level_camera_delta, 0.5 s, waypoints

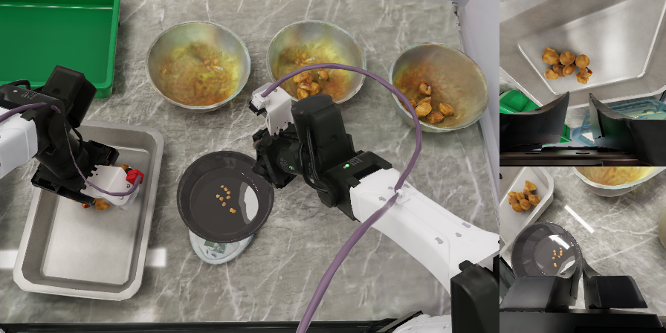R 73 766 311, -60 68 42, 69 18 70, 4. L -235 779 278, 16 98 -7, -37 0 -93, 40. Camera 848, 7 93 37, 100 -8 0

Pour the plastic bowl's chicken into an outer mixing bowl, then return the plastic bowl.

R502504494497500499526 L501506500500504498501
